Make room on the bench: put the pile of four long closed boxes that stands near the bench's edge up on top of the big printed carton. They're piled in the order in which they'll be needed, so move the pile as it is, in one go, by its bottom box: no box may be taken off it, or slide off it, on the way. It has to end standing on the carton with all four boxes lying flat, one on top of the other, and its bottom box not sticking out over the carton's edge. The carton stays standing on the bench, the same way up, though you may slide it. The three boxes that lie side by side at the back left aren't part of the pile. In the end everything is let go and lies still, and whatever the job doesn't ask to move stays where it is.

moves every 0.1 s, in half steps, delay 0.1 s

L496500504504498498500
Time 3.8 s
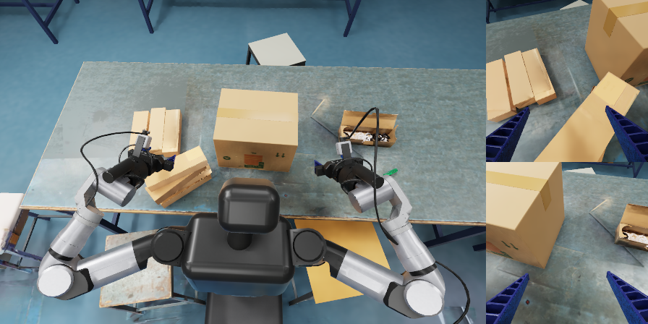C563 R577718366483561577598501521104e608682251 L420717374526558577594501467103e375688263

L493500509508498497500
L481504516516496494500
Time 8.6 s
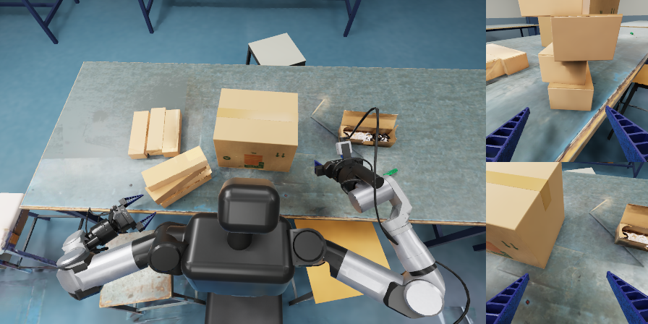C563 R577718366483561577598501521104e608682251 L395772340576511564565500424103e372712265

Le503512492
Le503510492
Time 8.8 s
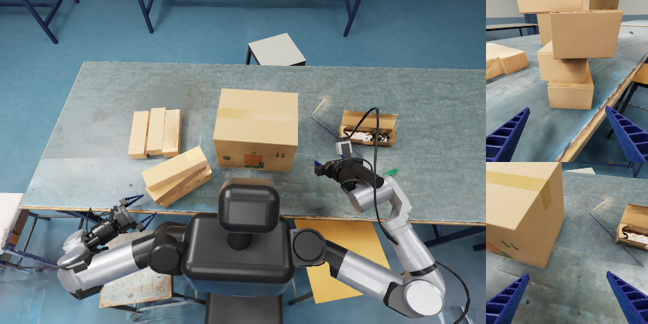C563 R577718366483561577598501521104e608682251 L396773340576512564564500423103e373713265

L496498504
L496500502
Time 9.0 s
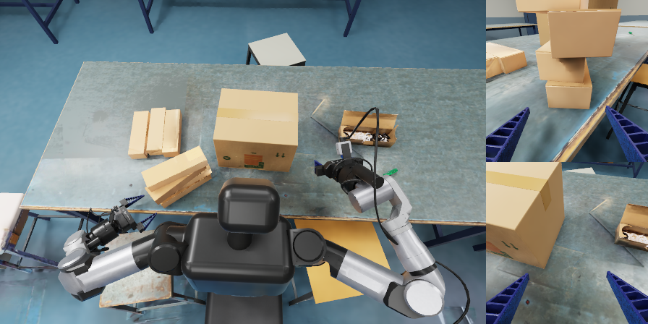C563 R577718366483561577598501521104e608682251 L396773340576511564564500424103e373714264

hold
hold
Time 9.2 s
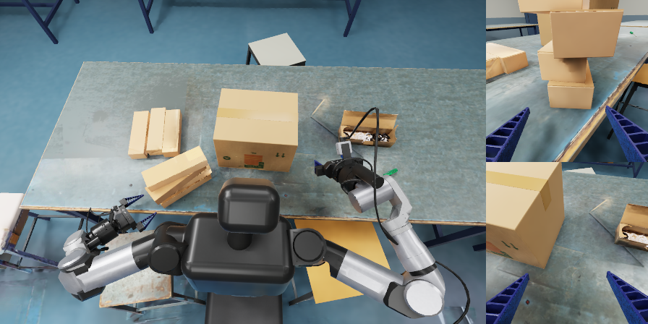C563 R577718366483561577598501521104e608682251 L395773340576511564565500424103e373714264

hold
L506502503500502500500
L513504507502504498500
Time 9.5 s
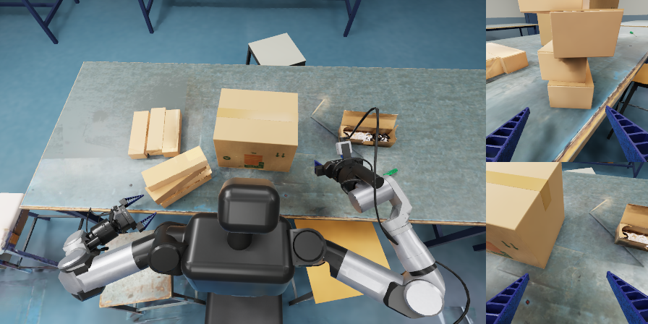C563 R577718366483561577598501521104e608682251 L395773340576511564565500424103e373714265

L526508518502510496500
L537512525503512494500
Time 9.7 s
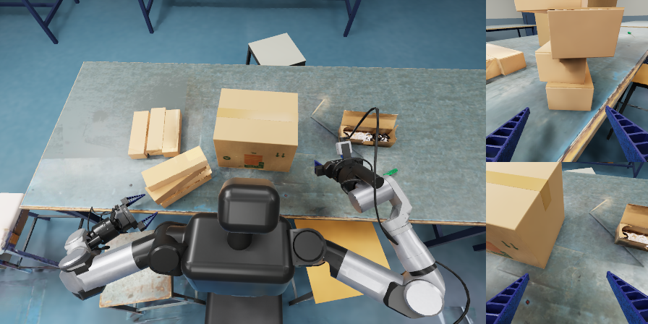C563 R577718366483561577598501521104e608682251 L398774342578510561562500421103e373716266

L549510533504510496500
L558508539504508496500
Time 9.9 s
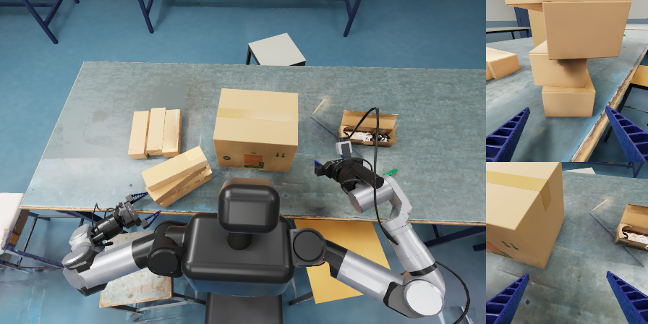C563 R577718366483561577598501521104e608682251 L401775344580508559559500420103e373718268

L537502525
L537500525
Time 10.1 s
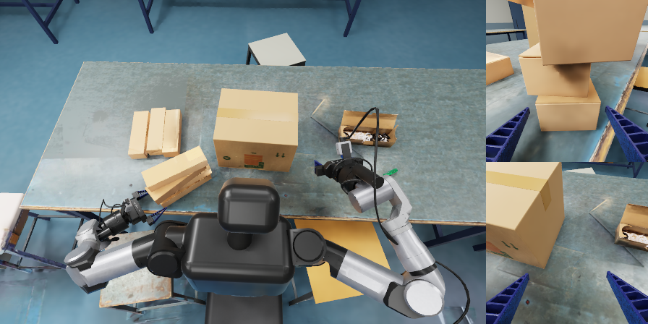C563 R577718366483561577598501521104e608682251 L406775348582507557557500418103e373720270

L549504533
L539498524
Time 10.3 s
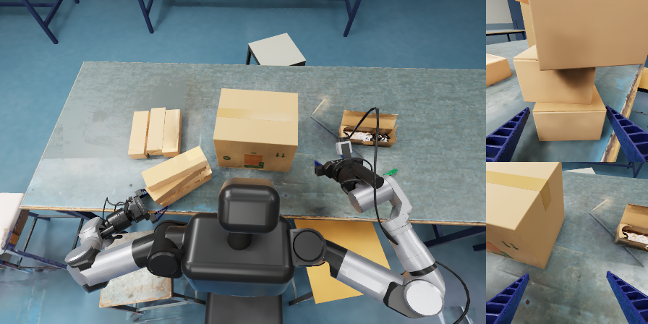C563 R577718366483561577598501521104e608682251 L412776352582507557557500418103e373721270

L534498521
L537502525
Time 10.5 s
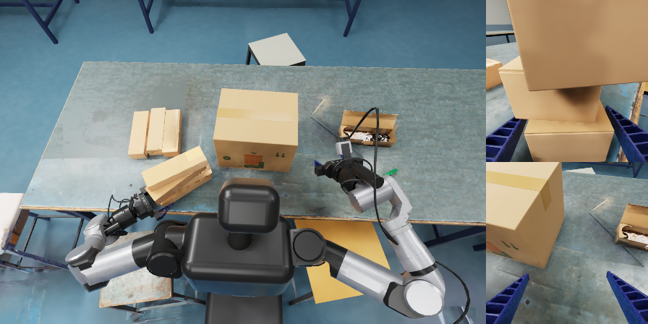C563 R577718366483561577598501521104e608682251 L414776354582507557557500418103e373721271

L532498517
L513500507500500500460
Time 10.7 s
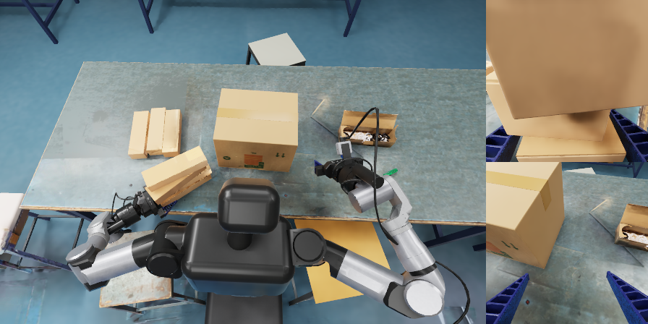C563 R577718366483561577598501521104e608682251 L418775356582506557557500418103e373721271

L502502502500500500460
L500500500500500500460
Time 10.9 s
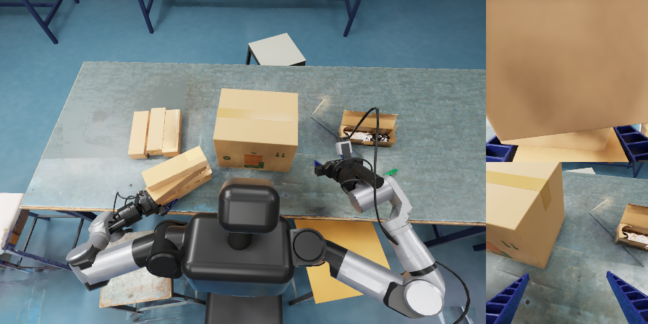C563 R577718366483561577598501521104e608682251 L418775356582506557557500418074e373722271

L500500500500500500460
L500500500500500500460
